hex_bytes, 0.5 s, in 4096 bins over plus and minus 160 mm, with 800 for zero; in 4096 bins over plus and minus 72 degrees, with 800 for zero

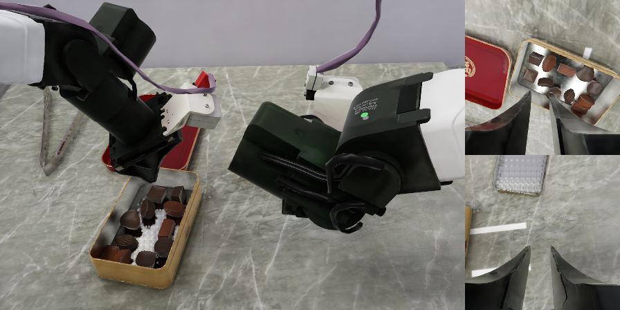R 98 385 346, 11 58 81, 99 -2 -12, 27. L -125 401 411, 42 88 22, 18 15 -97, 27. Camera 516, -1 68 73, 100 2 0

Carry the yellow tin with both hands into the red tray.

65518D77880888286BB5C62A6F57EF9BF7E2364B50
